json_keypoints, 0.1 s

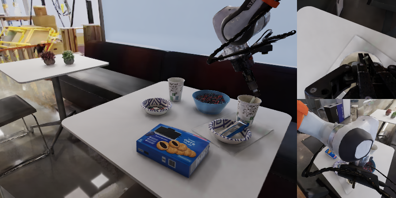R 380 -316 145, -51 -12 -85, -25 97 1, 6. Camera 319 514 436, 53 -75 -40, -82 -58 0
{"arm": {"points": [441.2, -302.1, 247.5, 383.5, -329.1, 145.0, 376.9, -303.6, 145.3]}}

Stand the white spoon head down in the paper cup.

{"arm": {"points": [439.5, -300.6, 246.0, 381.3, -325.6, 143.6, 376.3, -306.2, 143.7]}}
